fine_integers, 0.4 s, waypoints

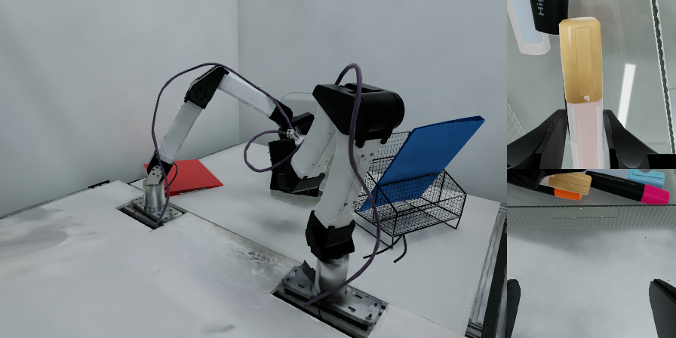R 233 -79 112, 92 29 -28, 30 -95 0, 83. L 361 18 55, 22 -25 -94, -98 -6 -21, 21. Camera -548 -538 516, 72 58 -37, 63 -78 0
23333,-7863,11206,-23446,-3692,-17663,8336,36088,1756,5494,22059,-21337,5205,2076

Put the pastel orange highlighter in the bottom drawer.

23352,-7804,11225,-23431,-3695,-17622,8358,35525,1320,4942,21505,-21508,5300,566
